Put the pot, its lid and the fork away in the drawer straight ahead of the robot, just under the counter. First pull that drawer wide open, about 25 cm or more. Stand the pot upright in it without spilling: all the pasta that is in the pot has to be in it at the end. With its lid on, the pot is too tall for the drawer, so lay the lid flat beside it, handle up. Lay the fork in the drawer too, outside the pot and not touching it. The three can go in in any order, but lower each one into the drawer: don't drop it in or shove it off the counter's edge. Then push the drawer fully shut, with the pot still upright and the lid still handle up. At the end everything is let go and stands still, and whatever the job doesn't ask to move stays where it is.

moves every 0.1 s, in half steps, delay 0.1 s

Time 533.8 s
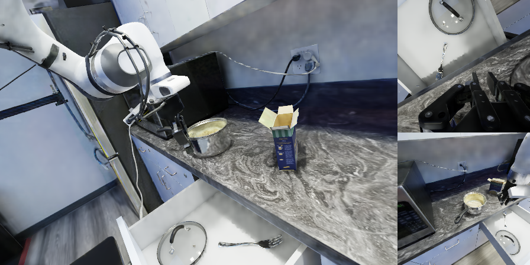C521 R474562383509600499492501600022e403440302

R496420677480464501500
R503450690480460501526
R509476701478458501526
R518516709477458503523
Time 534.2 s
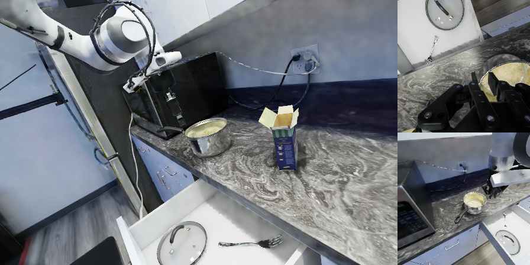C521 R471548404509599492477510597030e405444313

R523546714479458503513
R525562700481460503500
R525566686483464504500
R520554654486470502500
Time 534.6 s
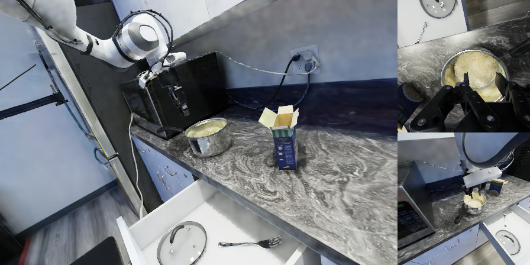C521 R473550428511598485461518590048e412456333

R513542631490474501500
R506526596494480501500
R500516569498484502500
R495508548500488502500
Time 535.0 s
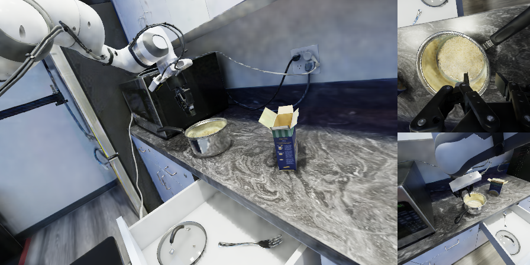C521 R476556442511597480454523586048e416471347

R491504537500488502500
R489504531500490502500
R488508529500490502500
R488510527502492500500
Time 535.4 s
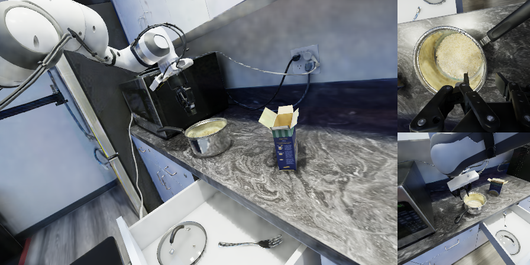C521 R476556444512597479452524585048e417475350

R491506523502494500500
R494502515
R499496508
R502494500
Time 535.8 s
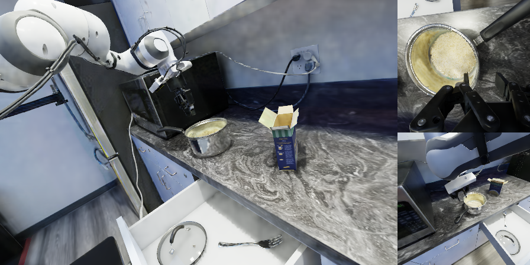C521 R475558447512597480449524583048e417477352

R503496496
R501498494
R499500494
R499500496
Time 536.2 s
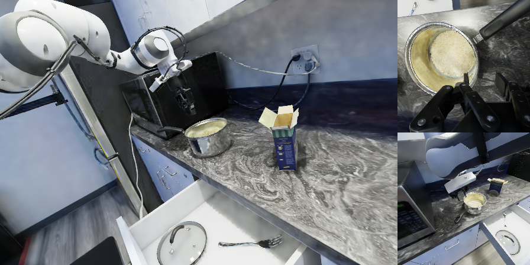C521 R475557448512597480449523583048e417478352

R497500495
R497500495
R497500495
R497500495
R497500495
R497500495
R499498496
R498498498
hold
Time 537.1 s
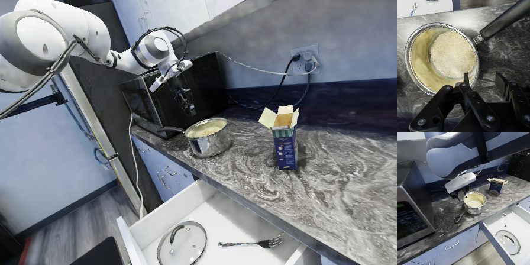C521 R475557447512597480450523583048e417477352

hold
hold
hold
hold
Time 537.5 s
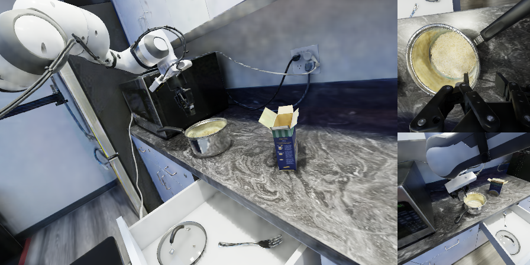C521 R475557447512597480450523583048e417477351

hold
R501530496
R501560490
R504580486
R509586483
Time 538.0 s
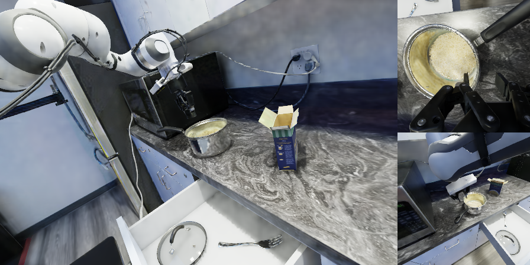C521 R475561446512597480449523583048e417477351

R508568487
R509552493
R506530499502502498460
R505516505502502498460
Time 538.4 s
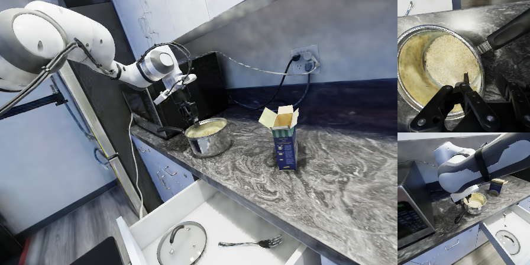C521 R475571443512597479449524582047e417477351

R505508507502502498460
R505504507502502498466
R507504507502502498476
R507504507502504498486
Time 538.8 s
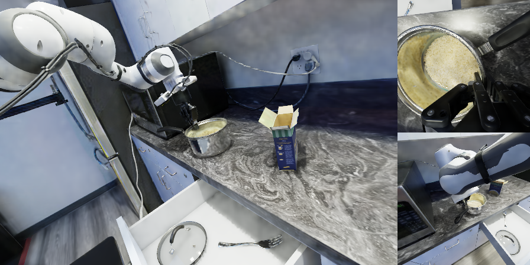C521 R476572443512597480449524582011e417477351

R505504507502504500493
R503504507502502500493
R503504507502502500493
R503504507
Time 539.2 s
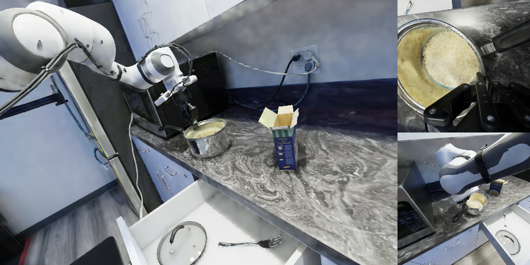C521 R476572443512597480449524583007e417477351

R503504507
R501504506
R501504506
R497484506
